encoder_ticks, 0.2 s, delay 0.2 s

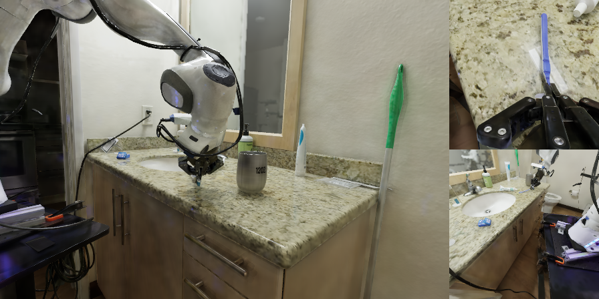R joints -57 34 -14 -106 47 114 39, 321 -489 23, 47 39 -79, 64 -77 0, 5. Camera -279 -832 203, 91 39 -13, 40 -92 3
1398,2430,1890,842,2588,3341,2490,5

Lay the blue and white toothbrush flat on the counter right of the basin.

1398,2428,1890,842,2588,3341,2490,3
